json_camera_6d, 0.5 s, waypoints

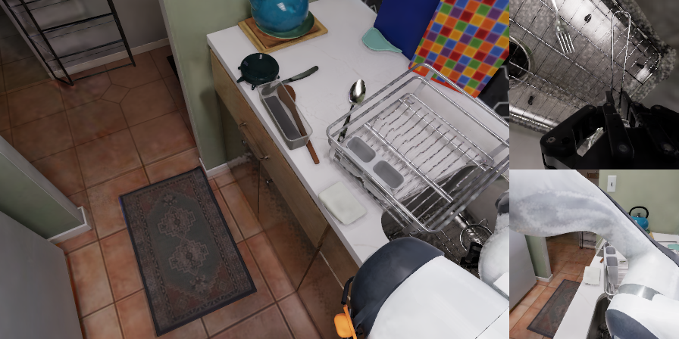R 533 234 808, -18 34 92, -88 -47 0, 16. Camera 999, 0 -53 -85
{"arm": {"position": [0.533, 0.234, 0.808], "rotation": [-0.435, 0.812, -0.388, -0.882, -0.471, 0.005], "gripper": 0.016}}

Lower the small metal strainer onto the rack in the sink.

{"arm": {"position": [0.531, 0.285, 0.914], "rotation": [-0.452, 0.833, -0.320, -0.862, -0.500, -0.085], "gripper": 0.000}}
